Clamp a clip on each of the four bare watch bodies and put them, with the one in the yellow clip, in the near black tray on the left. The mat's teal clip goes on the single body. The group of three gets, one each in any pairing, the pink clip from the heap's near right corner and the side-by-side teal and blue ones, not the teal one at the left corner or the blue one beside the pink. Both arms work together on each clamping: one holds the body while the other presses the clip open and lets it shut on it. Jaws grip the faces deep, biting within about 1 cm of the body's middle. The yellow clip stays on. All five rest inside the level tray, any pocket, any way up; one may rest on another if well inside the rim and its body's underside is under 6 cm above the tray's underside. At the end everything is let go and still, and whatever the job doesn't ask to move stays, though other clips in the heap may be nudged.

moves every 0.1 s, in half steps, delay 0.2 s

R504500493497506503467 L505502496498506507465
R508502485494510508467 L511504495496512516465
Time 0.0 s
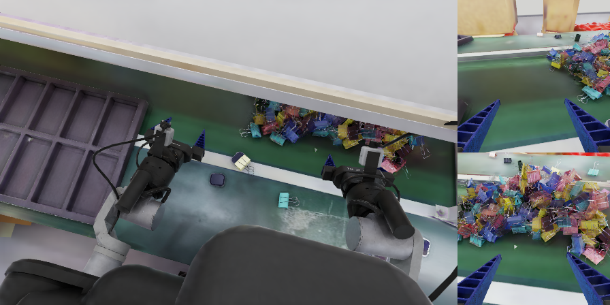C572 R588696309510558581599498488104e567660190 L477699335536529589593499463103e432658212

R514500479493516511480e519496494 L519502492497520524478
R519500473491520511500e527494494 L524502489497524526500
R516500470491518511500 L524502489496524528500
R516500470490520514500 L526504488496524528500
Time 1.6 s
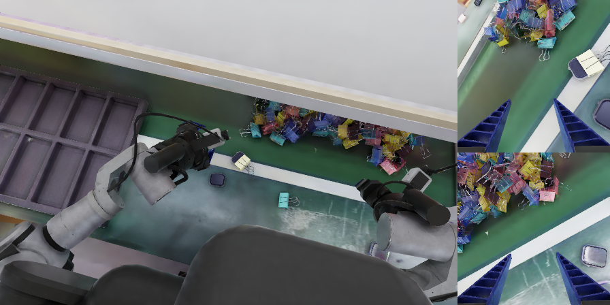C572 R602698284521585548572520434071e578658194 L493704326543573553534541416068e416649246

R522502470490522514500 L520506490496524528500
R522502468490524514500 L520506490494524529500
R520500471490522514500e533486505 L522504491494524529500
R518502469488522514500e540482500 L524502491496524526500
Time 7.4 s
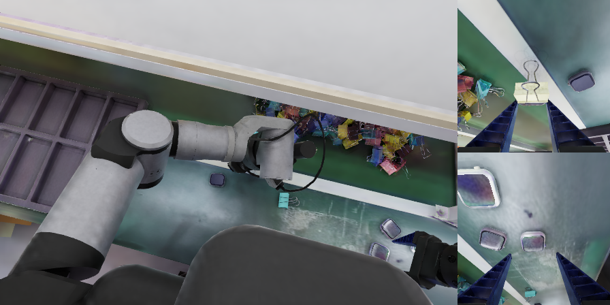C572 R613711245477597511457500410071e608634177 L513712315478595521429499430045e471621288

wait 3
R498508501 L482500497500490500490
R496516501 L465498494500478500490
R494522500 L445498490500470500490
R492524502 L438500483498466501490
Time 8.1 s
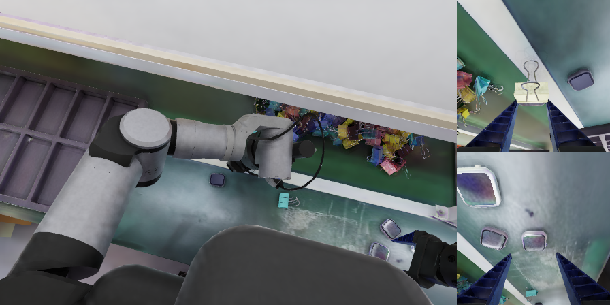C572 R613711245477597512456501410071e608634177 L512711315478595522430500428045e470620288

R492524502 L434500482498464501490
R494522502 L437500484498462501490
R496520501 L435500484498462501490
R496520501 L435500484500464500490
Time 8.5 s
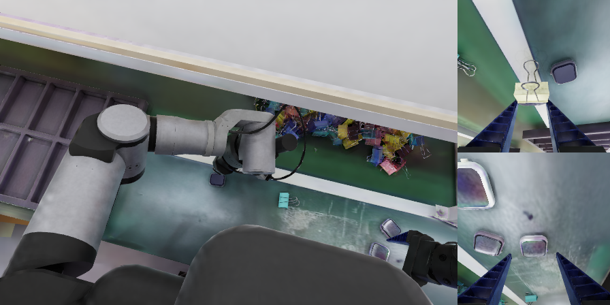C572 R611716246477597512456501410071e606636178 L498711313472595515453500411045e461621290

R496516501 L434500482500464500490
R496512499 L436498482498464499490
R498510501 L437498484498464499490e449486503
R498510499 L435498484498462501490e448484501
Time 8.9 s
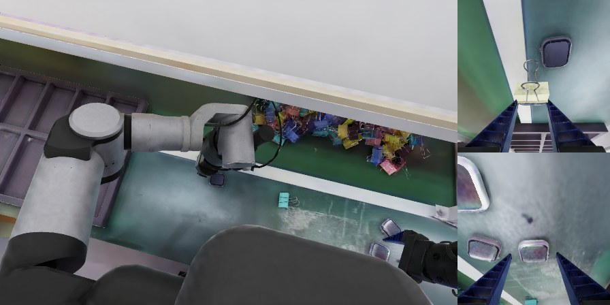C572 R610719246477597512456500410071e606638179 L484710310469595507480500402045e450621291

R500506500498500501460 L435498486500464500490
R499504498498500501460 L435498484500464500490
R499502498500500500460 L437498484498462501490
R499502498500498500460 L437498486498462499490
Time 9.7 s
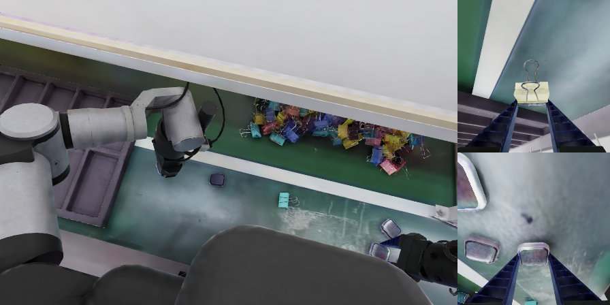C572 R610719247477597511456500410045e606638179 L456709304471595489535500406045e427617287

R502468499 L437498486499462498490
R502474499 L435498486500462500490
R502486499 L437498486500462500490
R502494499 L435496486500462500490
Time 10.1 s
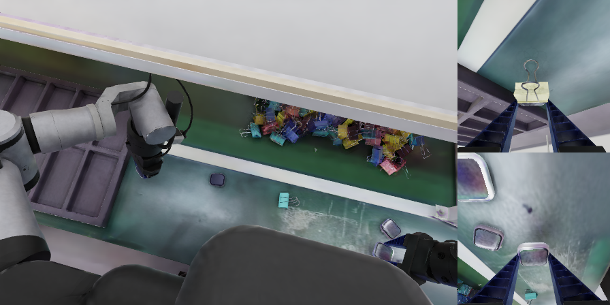C572 R610713247477597511456500410045e607636178 L442709301475595482559500419045e416613283

L435496486500462500490
L435498486500462500490
L436498488500462500490
L438496490500464500490
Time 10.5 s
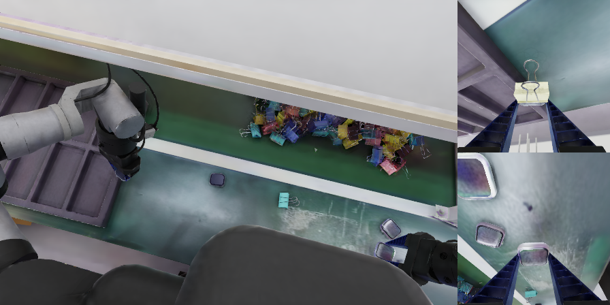C572 R610712247477597512456500410045e607636177 L429708298481595476579500438045e407609278

L460498493500476500490
L467500493500480500490
L469500495499480498490
L463498495500480500490
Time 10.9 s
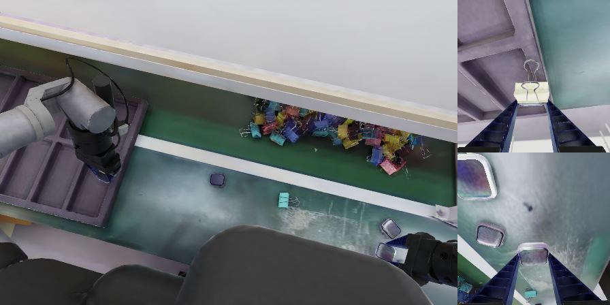C572 R610712246477597511456500410045e607635177 L418707296487595472590500456045e401605273

L475498495500484500490
L484498496500490500490
L489500499500492500490
L487500500500492500490
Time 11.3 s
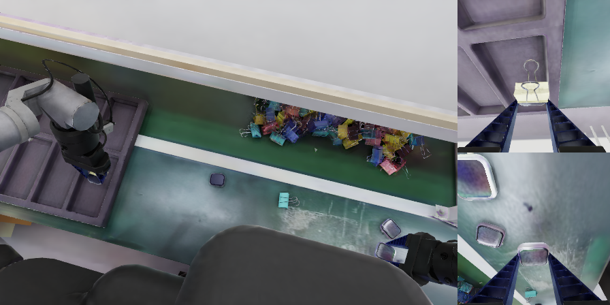C572 R610712246477597511456500410045e607635177 L413707295490595470594500467045e399604271

L487500498500490500490
L487500498500490500490
L487500498500492500490
L487498498500492500490
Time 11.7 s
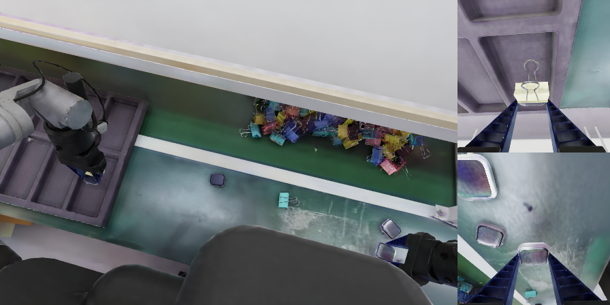C572 R610712246477597511456500410045e607635177 L410707295491595470596500472045e398603270

L491498499
L498500501
hold
hold
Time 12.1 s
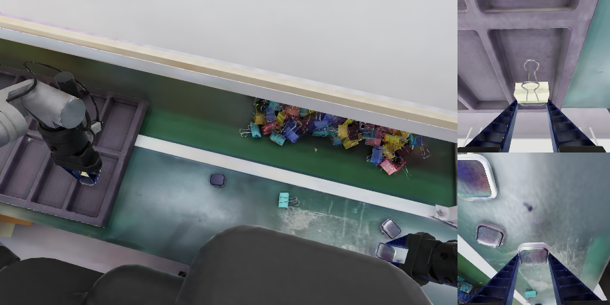C572 R610712246477597511456500410045e607635177 L408707294493595469597500476045e397603269

hold
R485498507500498500490 L502514499501498498490
R468494512500496500490 L501528496499496498490
R448492516501494502490 L500534494
R437490519501492502490 L499534496
R434490522500492500490 L497534497
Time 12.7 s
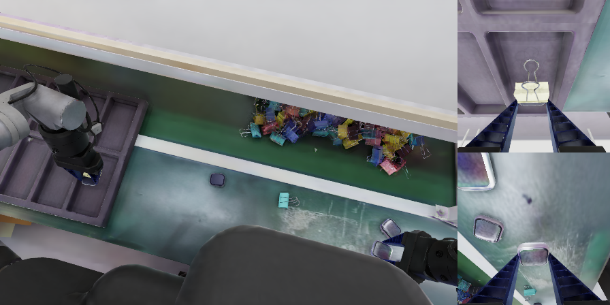C572 R606711248477597511457500410045e607636178 L408710294494595470598499478045e398605269

R434490524500492500490 L499532496
R434492522500490500490 L499526496
R434492522500490500490 L498520499
R432494523501492502490 L498510499501500502514
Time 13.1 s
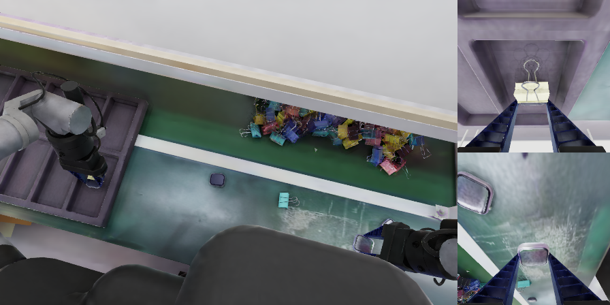C572 R593708252477597509462500408045e605639180 L408716294494595469598499479045e399609270

R432496523501492502490 L499504498501500502506
R434498522500492500490e501508529
R434498522502492499490e501508531
R436498522502490499490 L498492499
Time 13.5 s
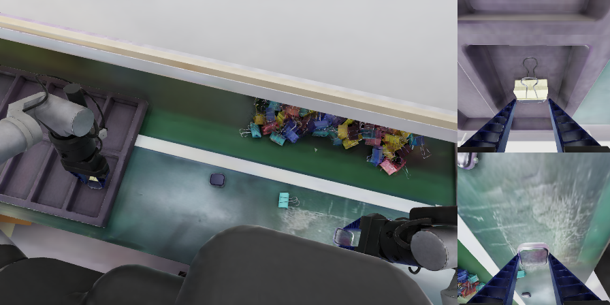C572 R580707256476597508466499406045e604642185 L408718294494595470598499479052e400610270

R432498523501490502490 L498482499
R432500523501492502490 L499470498
R432500523500492500490 L502464501
R431500521500492500490e493508546 L502460501
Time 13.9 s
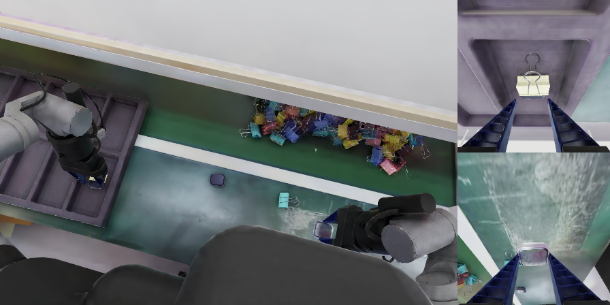C572 R567707261475597507472500404045e602645192 L408716293493595469598500479050e399609270

R432500523501490502490e496504547 L504458501
R437502521500490500490 L515462502505506494510
R436502522500492500490 L525468505507510489510
R433500520500492500490 L532484503507514488505
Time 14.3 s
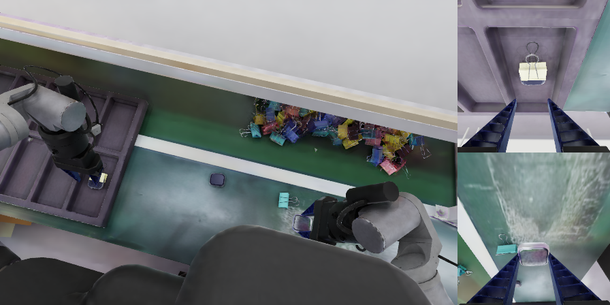C572 R553707265475597506477500403045e600647201 L408708294494595470598500478052e397603269

R433500520500492500490 L536494502509516487500
R433502520500492500490e482502551 L538498501510516484500
R435502520500492500490e485498553 L536498502508516485500
R437502521500490500490 L535500500509516487500
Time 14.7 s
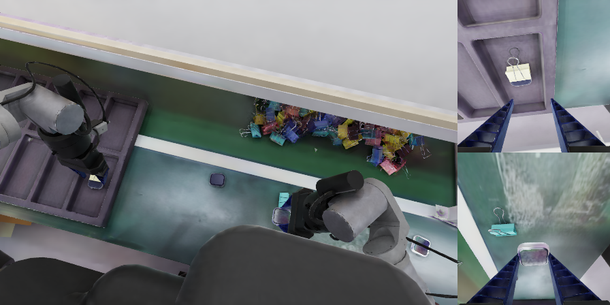C572 R540707270475597504482500402045e593651211 L415705294500597477594492468060e395599266

R434502522500492500490 L536500502510514486500
R436502522500494500490 L534500500508516485500
R435502520500492500490 L534498502508516485500
R439510519500492500490e470494547 L536498502510514486500
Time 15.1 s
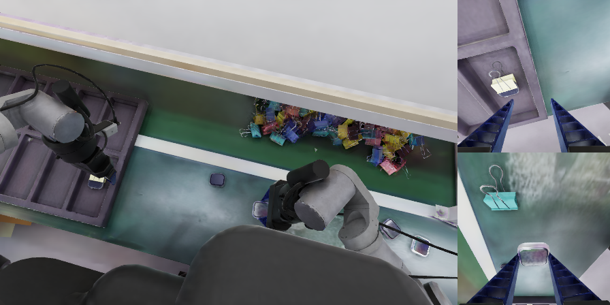C572 R527707274474597503487500401045e588651221 L422705295508598483589485457060e393596265

R441518518500492500490e472490546 L536498502510516486500
R462534512 L535500500509516487500e495506489
R477546507 L534500502509514487500e495506489
R494548500 L538500501508516485500
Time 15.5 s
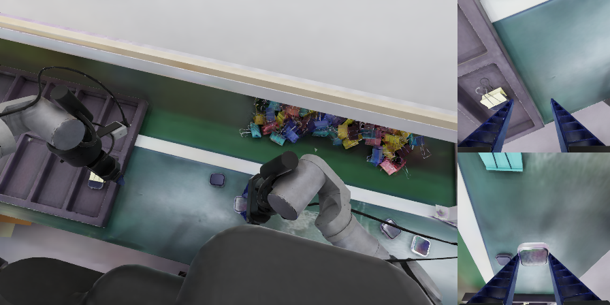C572 R515710278474596502492500400045e581651229 L429705296516598488582480446060e392595263

R497540497 L538500501508516485500
R499530498 L536500502510516484500
R498520499 L538500501510514486500
R498510499500498500515e504494507 L536498502509514487500
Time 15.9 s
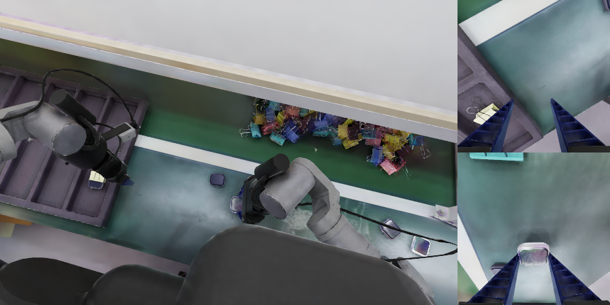C572 R514718279474597502492500400045e579651229 L437705296525596493572476435060e391596262

R496504499500498500515e507492510 L536498502509516487500
R500502500499500498513 L536500502508516485500
L537500499508516485500
R499490498 L536500502510514486500
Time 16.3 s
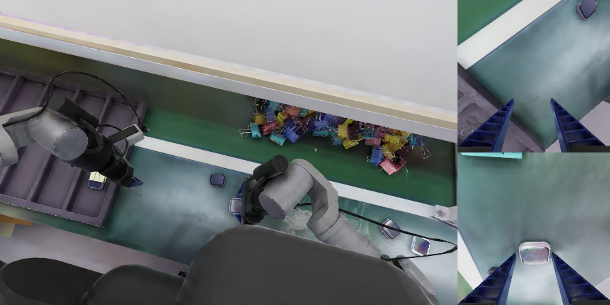C572 R513720279474596502493500400058e580651229 L444705297534594496562474425060e391597261

R500480500 L538500501510514484500
R499484502 L525500499503508491500
R501482504 L515500502503504495500
R500478500 L517500501505506494500
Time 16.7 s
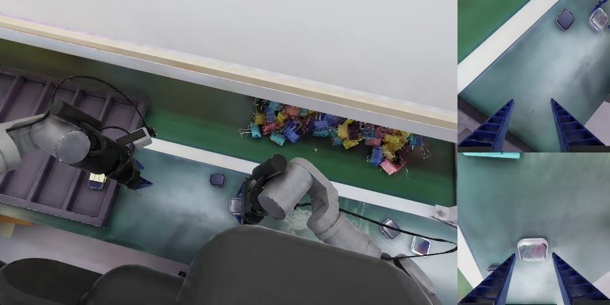C572 R513718278474597501493499400059e580650230 L451705297543590498551474418060e391598260

R499476502 L519500500504508493500
R499482502 L516500499502506493500
R499488502 L507500502
R501488502e511492507 L507500502501502498500
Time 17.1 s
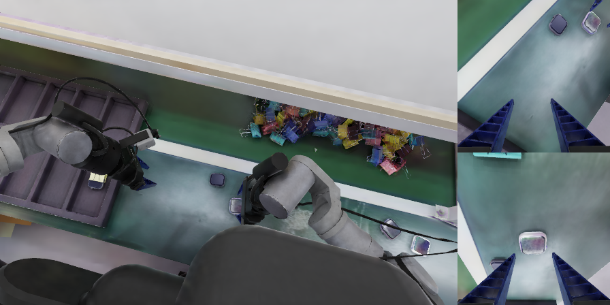C572 R513714278474597501493499400059e581650231 L454705297546589498546474415060e391600260

R501486502e511490509 L511500501503504497500
R501486502 L513500500503504495500
R498488499 L512500498503504495500
R500492500 L507500502
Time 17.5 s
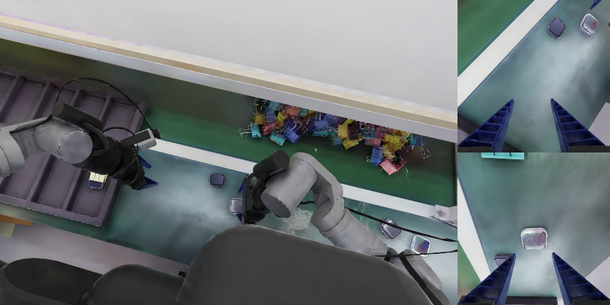C572 R513711279474597501492499400059e582649232 L455705298548588499543475413060e391600260

L504500501
hold
hold
hold
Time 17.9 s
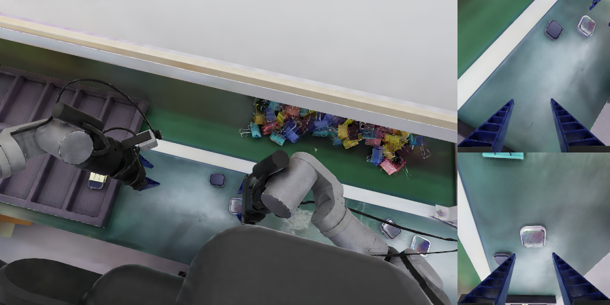C572 R513710278474597501493499400059e582648232 L456705298549587499542475413060e391601260

R505498503501500496475 L506500500508504500500
R511498503500500492475 L511500501519506500500
R516498504500500485486 L514500498525508501500
R520498502499500484500 L517500495529510499500
R521498502499500482500 L519500494531510499500
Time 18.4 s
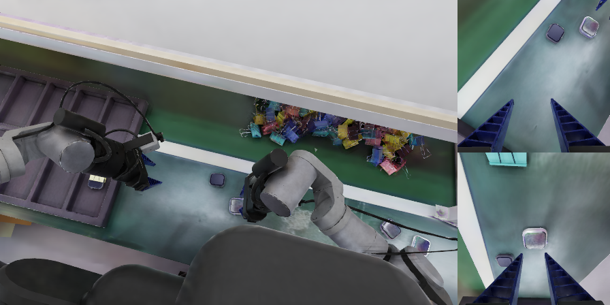C572 R515710279477597501492499400036e582648234 L457705299549587504540482410060e390600259

R524498503498502480500e499472538 L519502492532510501500
R522496504497502478500e501466544 L520502492530512501500
R531498505497500478500 L528500496531514499500
R528498502497500478500 L529500498531514499500
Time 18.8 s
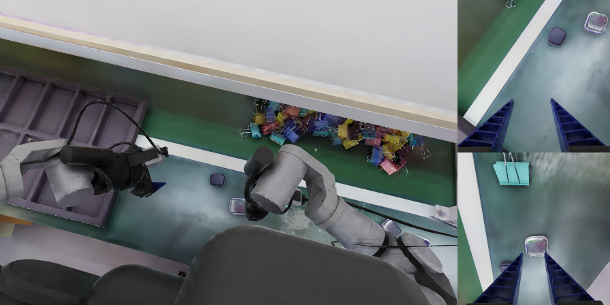C572 R519709279490599500491499400035e581645239 L460705300549584522534504406060e389599256

R526496503497500478500 L526502496530512501500
R525496505498500480500e493464540 L527504498530514501500
R526498504498502480500e496458543 L531504499527518500500
R531498507499500477500 L539508498520524498500
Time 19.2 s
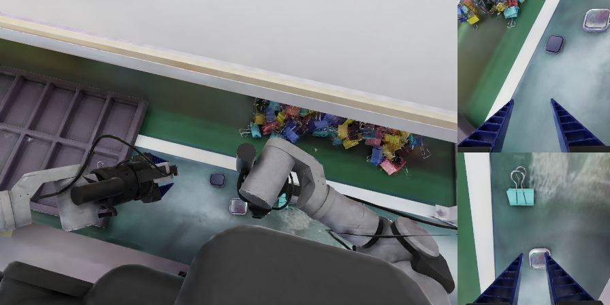C572 R525708280506600498490499401035e578640245 L466705300552578536523527407060e387608247

R528496504497500478500 L544512501513528496500
R525496505497500478500 L545514503498528492500
R526496504497502478500e481464533 L542514502484526490500
R526498504497502478500e483458534 L532512509481524491500
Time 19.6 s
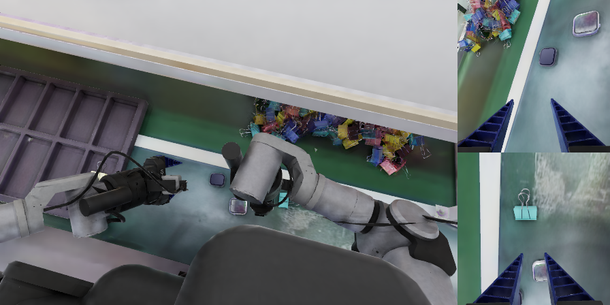C572 R531707281523597496488499401035e576633253 L476707299562570535507540409060e389615248

R532496509499500477500 L528512502481518491500
R517498501500500487500 L509508510486512496500
R515498502498500488500 L507508510484512495500
R522498504497500484500e480468523 L514510504478512490500
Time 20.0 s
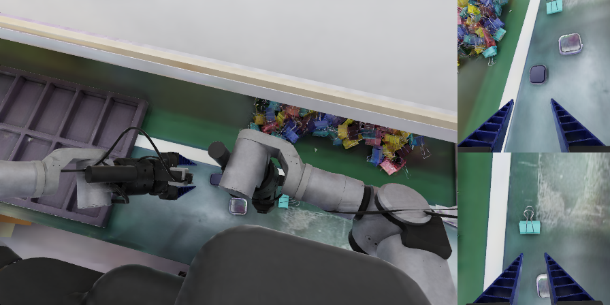C572 R537706282537593494487499401035e571628258 L484709299571568516496527404060e398607269

R516498504498500486500e482462524 L506508505486510496500
R517498507500500487500 L503508503489508497500
R513500502501500489500 L511506501485508492500e524516516
R515498500499500490500 L509508503485508492500e520524511
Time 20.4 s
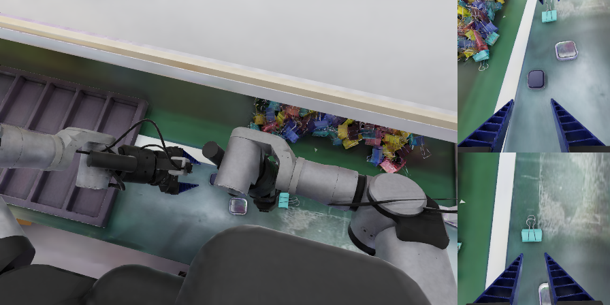C572 R540705283545589493486499401035e568623261 L486710300576565502491514401060e409603281

R511498501500500492500e486470517 L504508507490504495500
R511500501500500492500e482464518 L507506504490504495500
R517498509500500487500 L509506501486506494500
R509500503500500492500 L507504502490506495500
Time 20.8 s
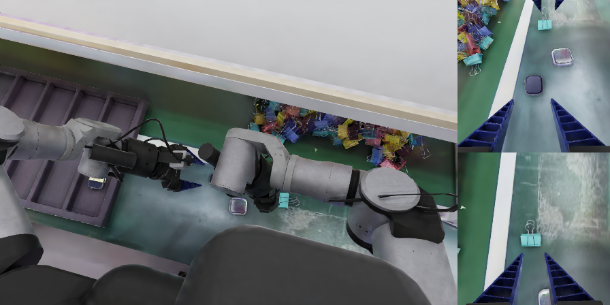C572 R542705282550586492486499401035e566620263 L489711300579560492487505401060e413606284

L499504504e494514494
Re495486506 L496504501e486508490
Re495486506 L497500505
R503500503 L497500503
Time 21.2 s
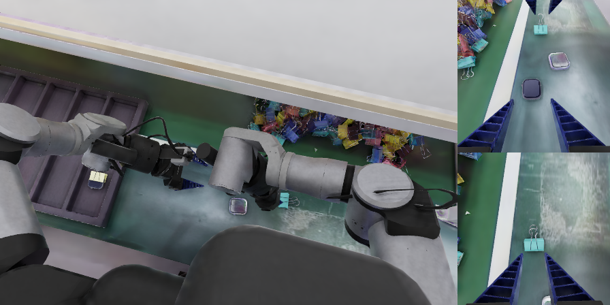C572 R543705283553584492485499401035e563618264 L490712299581557486483499401060e416610285

L497500503
hold
hold
hold
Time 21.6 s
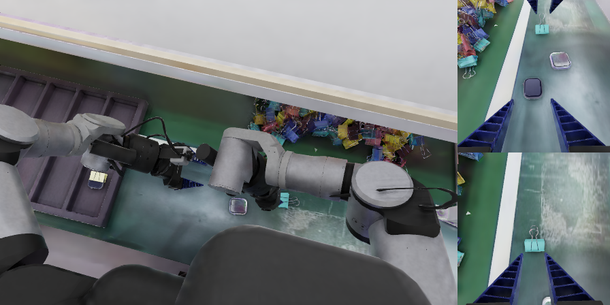C572 R544705283554584492486500401035e563617264 L490712300581557487484499401060e416610284

hold
hold
hold
R514508498 L506514498
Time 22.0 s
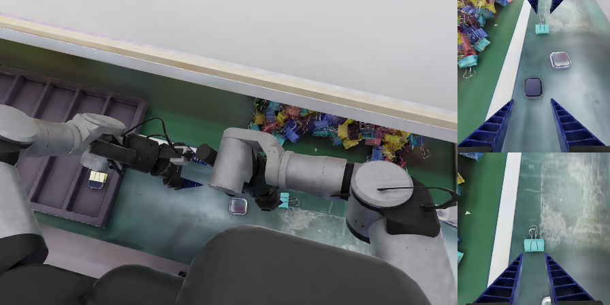C572 R544705283554584492486500401035e563617264 L490712300581557487484500401060e416610284

R528516496 L513526496500498500500
R538522493 L521530494
R536526493e521490500 L524528497
R529528493e511490503 L525522499e500532487
R525524499 L524518497e495530485
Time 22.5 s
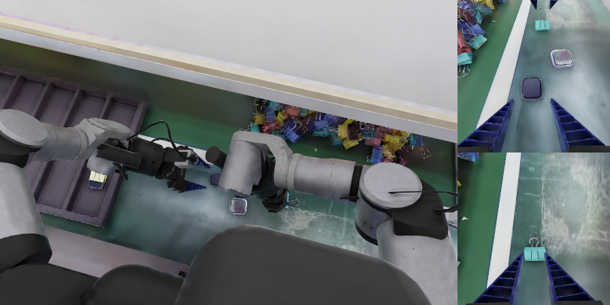C572 R548707283554584492486500401035e567618264 L492716299581557487485499401060e417613284

R516520497 L519512500
R512514498 L516508499
R506508500500502500466 L506504500501498502460
R504502501500502500466 L504502499500498500460
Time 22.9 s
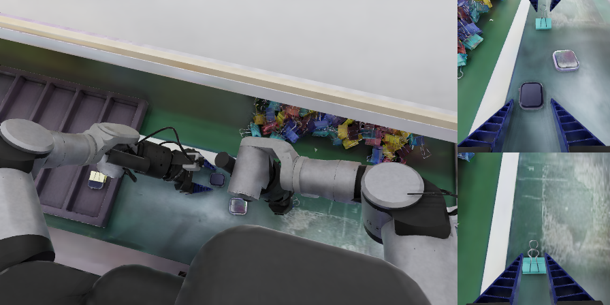C572 R553713282554584492486500401035e569617264 L496719298581557487485499401060e418619282

R502500499500500500480 L502498499499500498460
R502500499500500500484 L502500499500500500462
R502500499500500500484 L504500499500500500462
R500500500500500500484 L504498499500500500462
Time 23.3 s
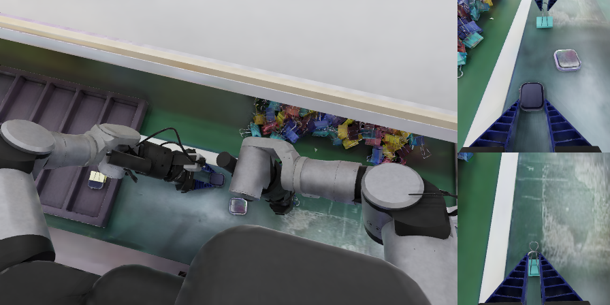C572 R553713282554584492485500401017e569617264 L497720299581558488486500401038e418619282

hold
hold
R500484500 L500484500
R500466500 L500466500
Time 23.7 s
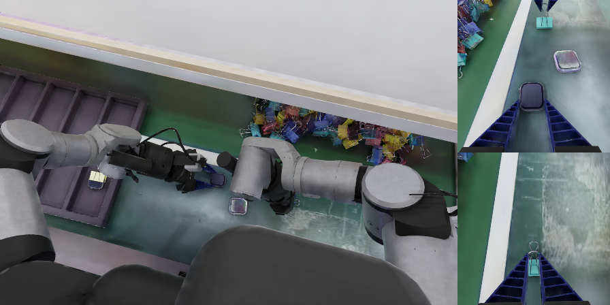C572 R554713282554584492485500401017e569617264 L497720298581558488486500401038e418619282

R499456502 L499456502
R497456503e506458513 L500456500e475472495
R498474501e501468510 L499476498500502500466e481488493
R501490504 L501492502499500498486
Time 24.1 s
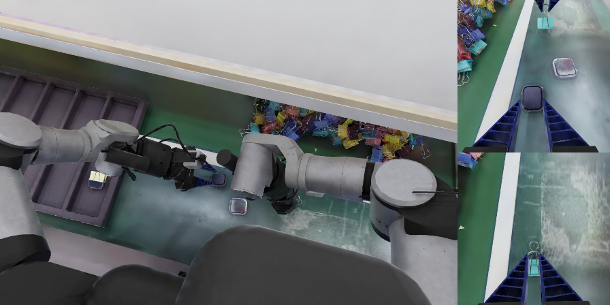C572 R554707281554584491485499401017e571614264 L497713298581558488486499401024e416614283

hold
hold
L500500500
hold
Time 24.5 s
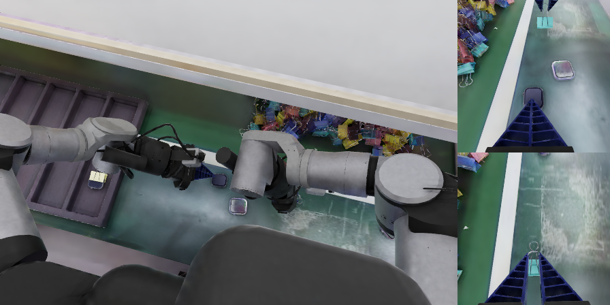C572 R553705282554584492485500401017e571610266 L497711299581558488486499401000e414613282

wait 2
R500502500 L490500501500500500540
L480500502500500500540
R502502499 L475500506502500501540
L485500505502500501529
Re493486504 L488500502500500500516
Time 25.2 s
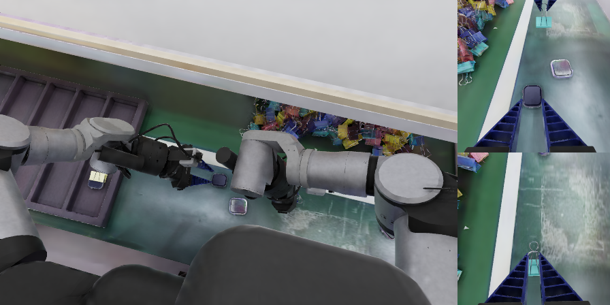C572 R554705282554584492485500401017e571610266 L495711299581557488486499401038e413613281

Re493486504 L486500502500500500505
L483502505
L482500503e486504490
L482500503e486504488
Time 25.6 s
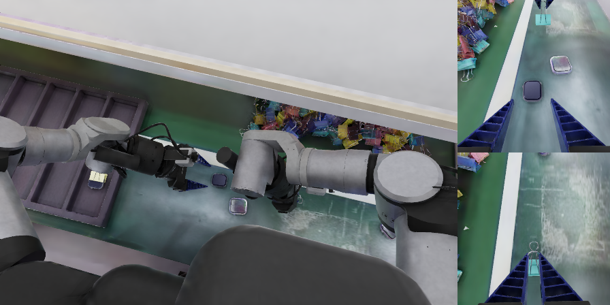C572 R554705282554584492485500401017e570609266 L493711299581557488486499401060e412613281

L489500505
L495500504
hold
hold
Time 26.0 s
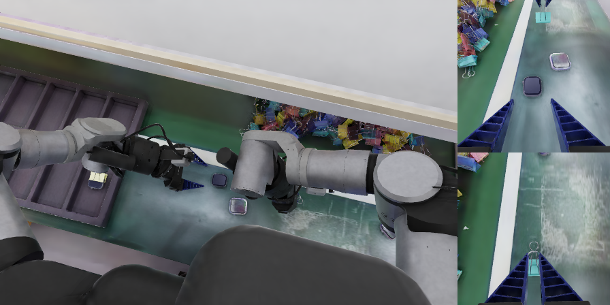C572 R554705282554584492485500401017e570609266 L490712299581558488485499401060e410613279

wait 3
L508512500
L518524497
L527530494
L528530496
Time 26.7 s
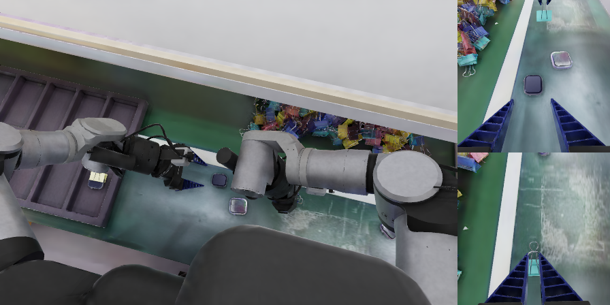C572 R554705282554584492485500401017e570609266 L491713299581558488486500401060e411614279

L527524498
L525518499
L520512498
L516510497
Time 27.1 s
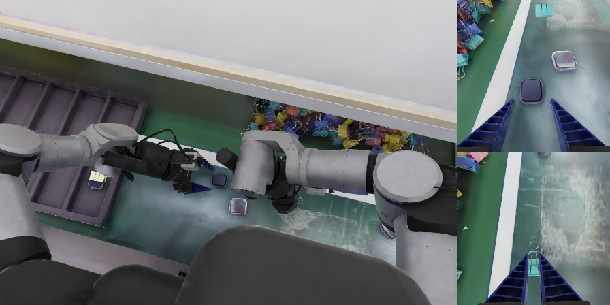C572 R554705282554584492485500401017e570609266 L495718298581558488485499401060e415619280

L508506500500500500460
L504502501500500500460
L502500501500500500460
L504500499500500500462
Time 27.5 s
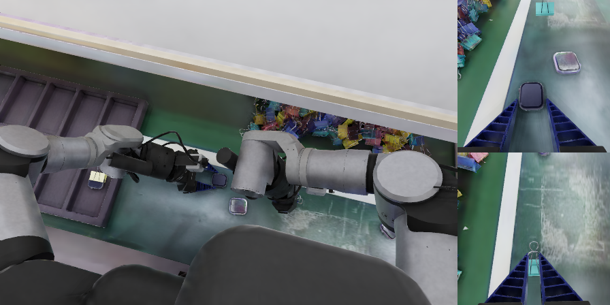C572 R554705282554584492485500401017e570609266 L498720298581558488485499401046e417621280

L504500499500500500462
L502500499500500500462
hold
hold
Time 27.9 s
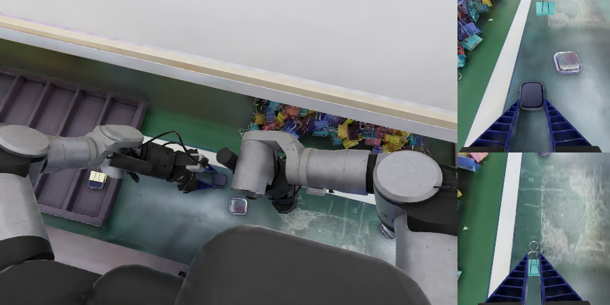C572 R554705282554584492485500401017e570609266 L498720298581558488486500401038e417621280

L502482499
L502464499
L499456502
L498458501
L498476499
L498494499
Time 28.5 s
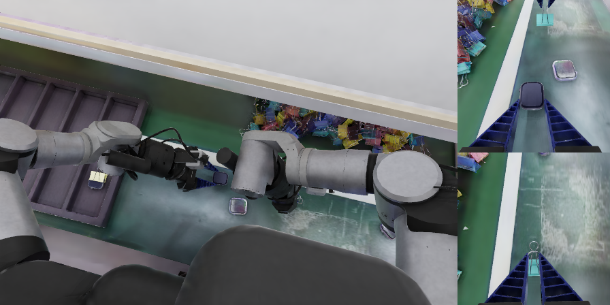C572 R554705282554584492485500401017e570609266 L499713298581558488486499401039e415616281

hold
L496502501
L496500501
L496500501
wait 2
